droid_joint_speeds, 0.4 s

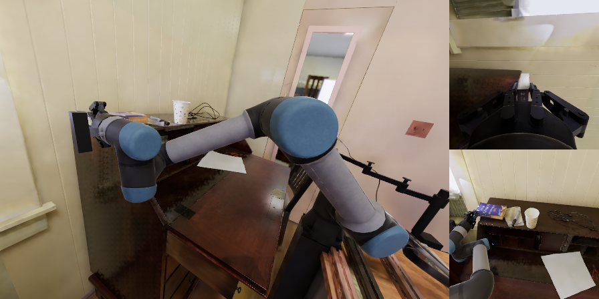R joints -149 -39 68 -204 -127 -87, 763 435 278, 99 -12 -8, 8 0 100, 28. Camera 193 678 422, 39 -86 -32, -87 -46 17

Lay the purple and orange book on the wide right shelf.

[-0.12, -0.45, 0.54, -0.08, 0.17, 0.00, 1.00]
